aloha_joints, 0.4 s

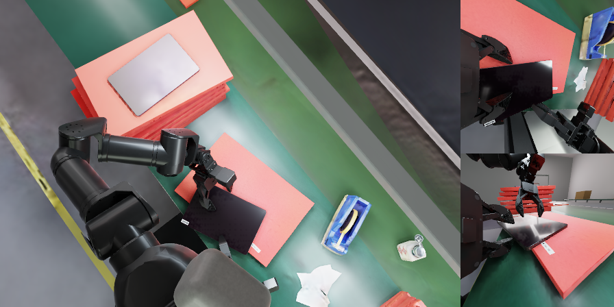R joints 37 -18 18 -116 -73 41 1, 148 68 32, 31 84 -44, -15 -42 -90, 40. L joints 15 62 -20 -126 16 38 -49, 230 176 35, -6 -60 -80, -95 -22 23, 78. Camera 180 71 1395, 12 16 -98, 79 -61 0
[0.261, 1.078, -0.342, -2.197, 0.274, 0.671, -0.849, 0.85, 0.640, -0.320, 0.316, -2.019, -1.274, 0.713, 0.020, 0.43]

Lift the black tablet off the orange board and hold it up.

[0.258, 1.075, -0.346, -2.195, 0.276, 0.671, -0.856, 0.83, 0.574, -0.351, 0.355, -1.843, -1.222, 0.648, 0.413, 0.43]
